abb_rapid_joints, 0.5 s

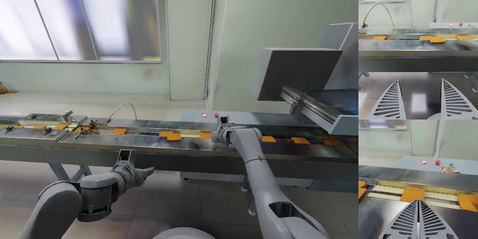R joints -51 1 -3 -94 -1 -58 1, 612 -183 102, 82 6 -58, 7 -100 0, 0. L joints 92 20 -2 -149 -56 70 44, 333 202 116, 77 -3 -64, -4 -100 0, 98. Base. Camera -119 25 640, 86 1 -50, 0 -100 0
T_ROB_R: MoveAbsJ [-51.2,1.1,-3.2,-94.5,-0.6,-58.4,1.0], vmax, fine, tool0;
T_ROB_R: g_MoveTo 0.2;
T_ROB_L: MoveAbsJ [91.8,19.6,-1.8,-148.8,-55.9,69.8,44.3], vmax, fine, tool0;
T_ROB_L: g_MoveTo 97.6;
Set_base [0.0,0.0,0.0];

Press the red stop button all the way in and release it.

T_ROB_R: g_MoveTo 0.0;
T_ROB_L: g_MoveTo 98.5;
Set_base [22.4,-12.4,0.3];
